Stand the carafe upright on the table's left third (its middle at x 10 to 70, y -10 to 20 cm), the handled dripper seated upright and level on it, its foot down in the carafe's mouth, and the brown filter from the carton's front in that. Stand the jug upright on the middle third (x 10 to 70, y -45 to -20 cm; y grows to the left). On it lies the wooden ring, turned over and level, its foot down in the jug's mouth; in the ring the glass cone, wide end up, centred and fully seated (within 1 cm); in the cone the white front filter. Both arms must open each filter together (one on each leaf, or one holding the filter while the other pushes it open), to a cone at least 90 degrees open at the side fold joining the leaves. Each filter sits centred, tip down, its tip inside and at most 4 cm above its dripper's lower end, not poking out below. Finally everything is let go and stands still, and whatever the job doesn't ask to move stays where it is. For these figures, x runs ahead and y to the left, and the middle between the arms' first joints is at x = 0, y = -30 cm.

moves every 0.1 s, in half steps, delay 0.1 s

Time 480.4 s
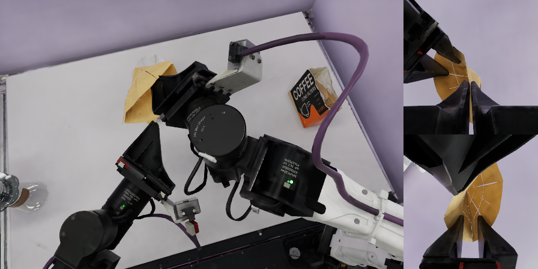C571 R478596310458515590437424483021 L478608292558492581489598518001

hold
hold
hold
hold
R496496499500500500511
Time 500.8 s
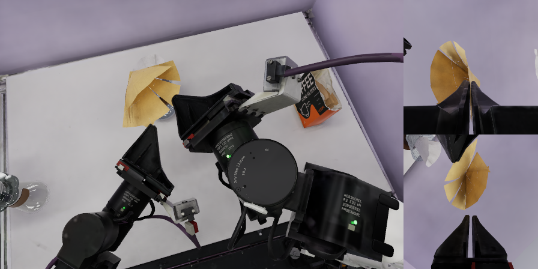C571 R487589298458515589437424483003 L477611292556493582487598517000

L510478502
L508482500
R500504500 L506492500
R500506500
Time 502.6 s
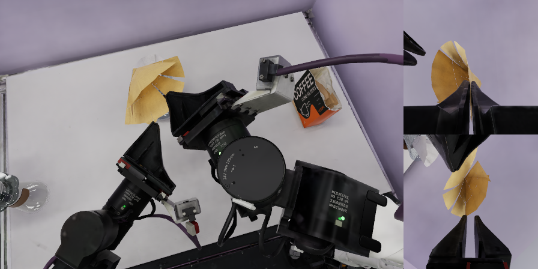C571 R485590300459515590437424484011 L478608292558492581488598518000

R472530530
R477518525
R481512526
R485512519
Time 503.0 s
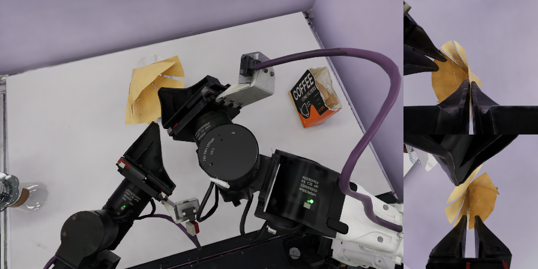C571 R482595304459516590436424484011 L478608292558492581488598518000

R485512517
R487508517
R487508519
R488508524
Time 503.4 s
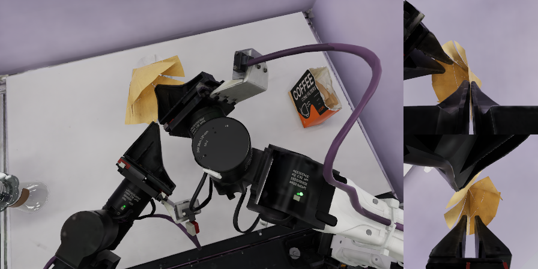C571 R480596306459516590436425484011 L478608292558492581488598518000

R489504520
R490498514
R494494509
R495490505503498505500
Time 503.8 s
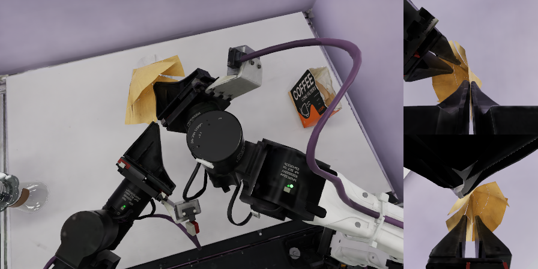C571 R479598308459517590435425485011 L478608292558492581488598518000

R497490505503498505500
R497490505503498505500
R497492505
R499496504
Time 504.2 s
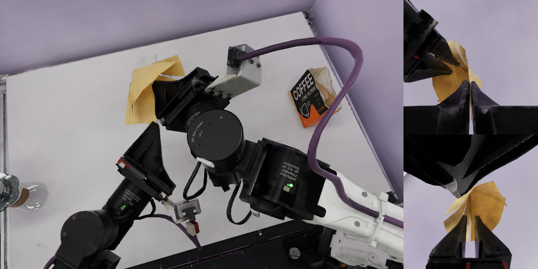C571 R479597308458516590436424484011 L478608292558492581488598518000

R498498501
hold
R500506500
R500504500
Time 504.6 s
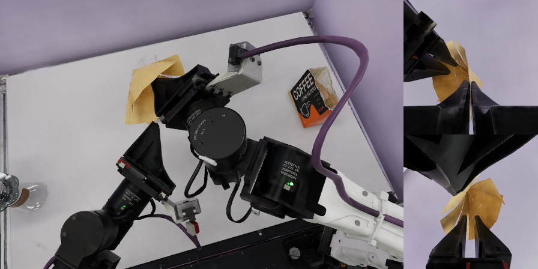C571 R478596309458515590437424483011 L478608292558492581488598518000

R500504500
R500506500
R500506500
R500506500
R500504500
R500504500
R500504500
R500504500
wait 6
R496498499500500500529
R492494498500500500529
R490490498500500500520
R491484496
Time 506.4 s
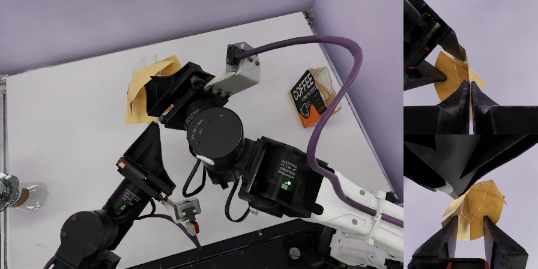C571 R478597309458515589437424483039 L478608292558492581488598518000

R495480497
R499480496
R501480496
R501480496
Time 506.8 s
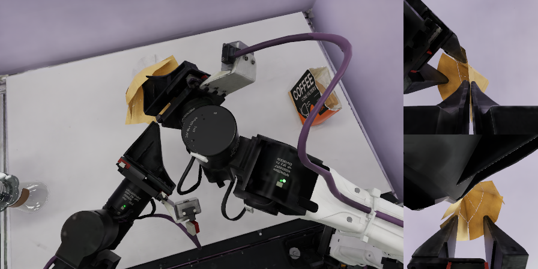C571 R477598310458516589436425484039 L478609292558492581488598518000

R501480496
R501480494
R501480496
R501482496
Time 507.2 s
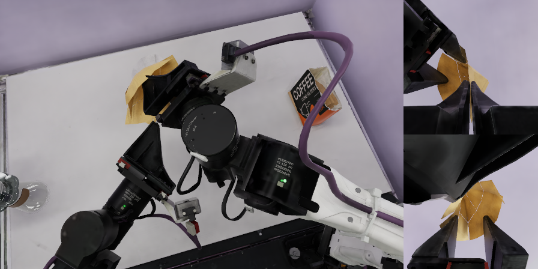C571 R477597310458516589436425484039 L478608292558492581488598518000

R501486496
R502492499
R502494500
R502496500
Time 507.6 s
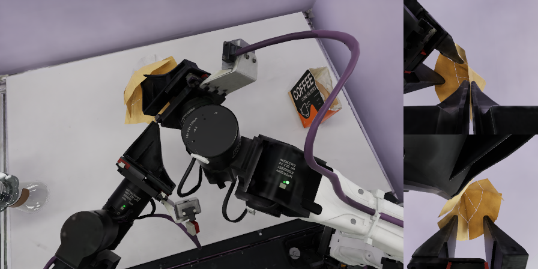C571 R477596309458516589437424483039 L478608292558491581488598519000

R502496500
hold
R500496500
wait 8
R504500501500500500470
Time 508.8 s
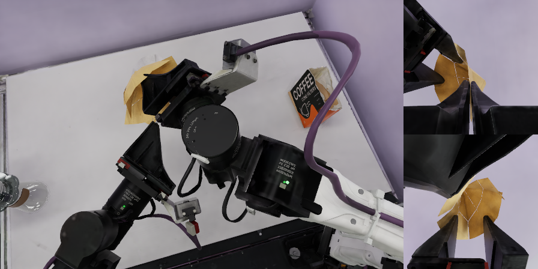C571 R477596309458515590437424484039 L478608292558492581488598518000

R506502501500500500470
R509504506500500500479
R510508511 L500496500
R507510512 L500496500
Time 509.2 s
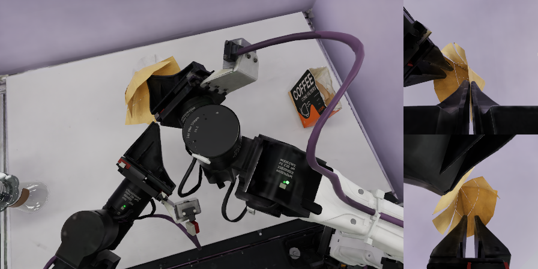C571 R477595309458514590438423483010 L478609292558493581488598517000

R505512514 L500496500
R505514512 L500496500
R502516509497498495500 L500496500
R501516504497498495500 L500496500
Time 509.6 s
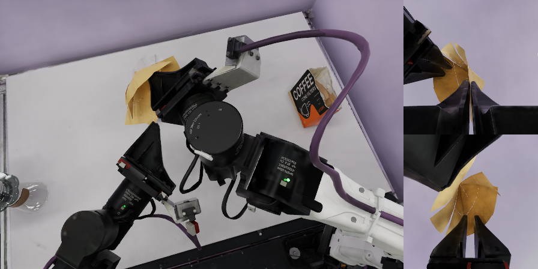C571 R477594311459513590439423483010 L478609292558493581488598517000

R499516504497496495500 L500496500
R499516504497496495500 L500496500
R499516504497496495500 L500496500
R501516502498498493500 L500496500
R500516502498498493500 L500496500
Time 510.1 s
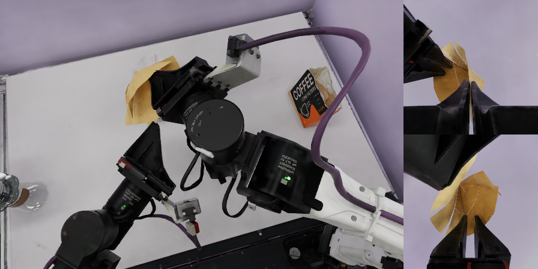C571 R477594311459513590439423483010 L478609292558493581488598517000

R500516500498498493500
R500516500498500493500
R502514500500500494500
R502512500
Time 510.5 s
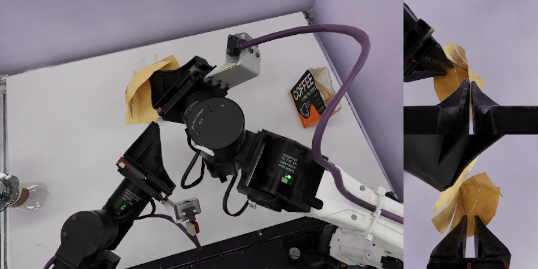C571 R477594311458514590439423483010 L478608292558492581488598518000

R500510500
R500510500
R500506500
R500504500
